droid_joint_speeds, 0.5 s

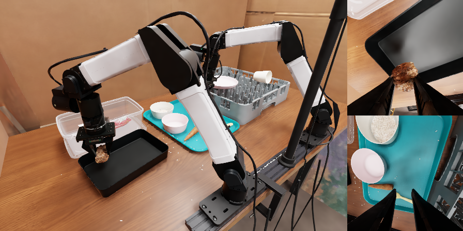R joints 35 127 117 -70 -1 22, 392 30 133, 15 13 -98, 25 -96 -9, 28. L joints 39 119 97 -67 -1 57, 311 505 90, -2 1 -100, -33 -94 -1, 34. Camera -173 564 475, 72 -49 -50, -57 -82 -1

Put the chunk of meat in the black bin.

[0.11, 0.20, 0.25, -0.06, -0.03, 0.40, 0.70, 0.00, 0.00, 0.00, 0.00, 0.00, 0.00, 1.00]
